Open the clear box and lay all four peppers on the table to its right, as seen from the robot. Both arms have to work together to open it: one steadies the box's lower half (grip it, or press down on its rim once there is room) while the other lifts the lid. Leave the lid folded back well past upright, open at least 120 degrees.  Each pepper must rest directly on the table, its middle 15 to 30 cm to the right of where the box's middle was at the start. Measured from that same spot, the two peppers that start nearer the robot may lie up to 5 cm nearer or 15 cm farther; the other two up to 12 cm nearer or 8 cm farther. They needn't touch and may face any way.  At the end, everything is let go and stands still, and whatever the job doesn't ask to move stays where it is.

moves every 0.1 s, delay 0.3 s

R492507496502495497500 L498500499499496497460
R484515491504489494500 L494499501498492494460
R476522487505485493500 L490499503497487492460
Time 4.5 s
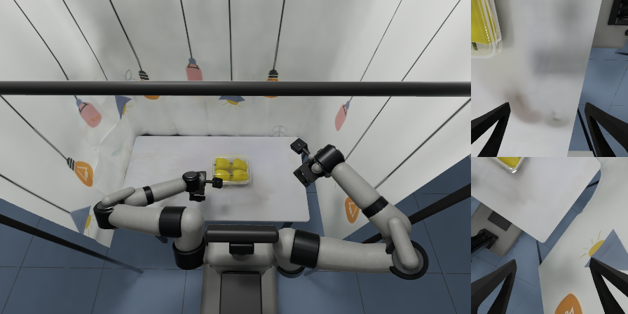C559 R559709366499596529577482561089e591659283 L450777373499600500502500400089e396689320

R478523487506485493500 L490500502496485491460
R476519490507484492500 L489502503495485490460e499491494
R471514492508481492500 L490503504495485490475e500490494
R471515495508481493500 L491500508497484491500
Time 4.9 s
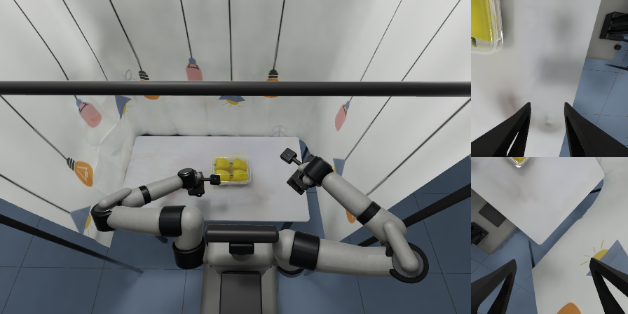C559 R554717363503594533566474570089e591660281 L449776373508600496514494401032e395689318

R472520493506481494500 L493497512498485491500
R473520496507481493500 L494501510497485490500
R474522496506481493500 L494505506495484490500
R475522499506481493460 L496505508495484490500
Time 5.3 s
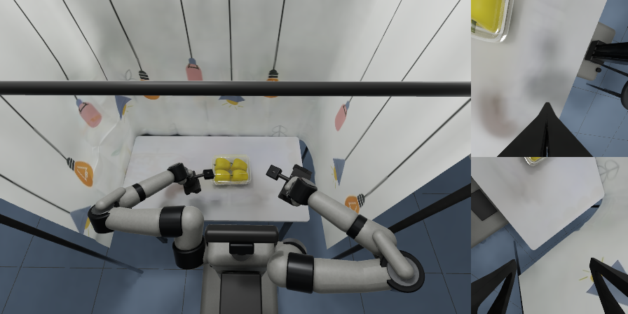C559 R545726359504591541546462580089e587660276 L448777374524597491532483407000e395687316

R476524500505481494460 L496504511496484490500
R477526501504481495460 L497504512496484490500
R478528501503481495471 L498505511496485490500
R479531501502482496487 L498506512496485491500
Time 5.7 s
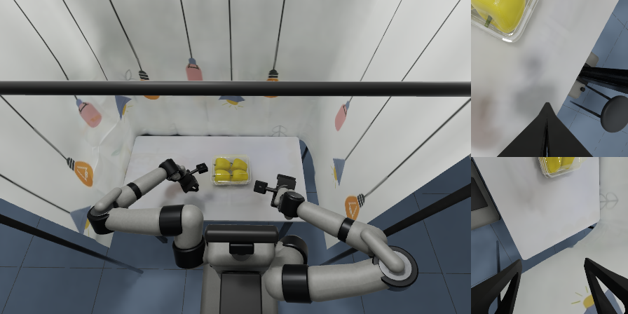C559 R535736358500588548520453586066e583657278 L447778376541591490548470418000e394688316

R480532503501482497500 L501506512496485490500
R483533507500483497500 L502506513496484490500
R484533508499483497500 L501506513496484490500
R485534509498483498500 L501507513496485490500
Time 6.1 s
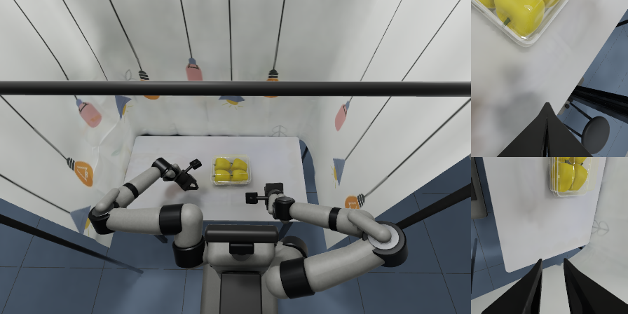C559 R527746360493585552494447585026e580653292 L447780379555583493559456432000e394691317

R487533510498484499500 L502508512496485490500
R489532512498485500500 L502508512496484490500
R490532513498485500500e500521533 L502508512495484490500
R492532515497486500500e503524530 L502509512495484491500
